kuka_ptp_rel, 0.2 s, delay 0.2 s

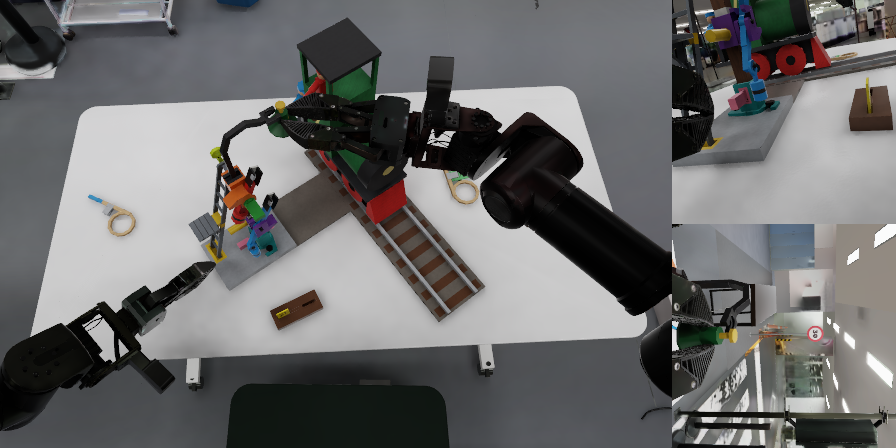R joints -61 -40 68 -86 -66 -3 38, 536 60 349, 17 99 0, 99 -17 -2, 17. L joints -42 78 -94 -105 -45 8 27, 409 241 62, 70 -62 -37, -12 40 -91, 0. Camera 161 -12 856, 39 1 -92, 0 -100 -1

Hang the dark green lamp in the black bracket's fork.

R: PTP_REL {A1 0.05, A2 -0.04, A3 0.10, A4 -0.85, A5 0.05, A6 0.23, A7 -0.78}
R: GRIP(0.0)
